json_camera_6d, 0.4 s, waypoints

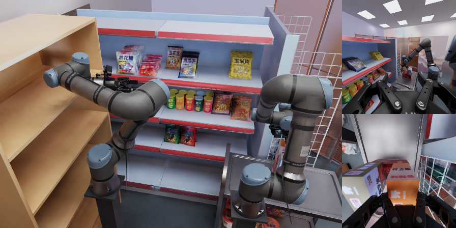R 718 207 1554, 27 85 46, 26 -52 81, 67. L -165 -142 1293, 98 1 19, 16 53 -83, 88. Camera 1272, 0 -84 -54
{"right": {"position": [0.718, 0.207, 1.554], "rotation": [-0.927, 0.096, 0.362, 0.263, -0.520, 0.813], "gripper": 0.067}, "left": {"position": [-0.165, -0.142, 1.293], "rotation": [0.110, -0.848, -0.519, 0.160, 0.530, -0.832], "gripper": 0.088}}

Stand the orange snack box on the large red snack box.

{"right": {"position": [0.718, 0.212, 1.557], "rotation": [-0.926, 0.091, 0.366, 0.270, -0.518, 0.811], "gripper": 0.027}, "left": {"position": [-0.165, -0.142, 1.293], "rotation": [0.111, -0.845, -0.523, 0.155, 0.535, -0.831], "gripper": 0.087}}
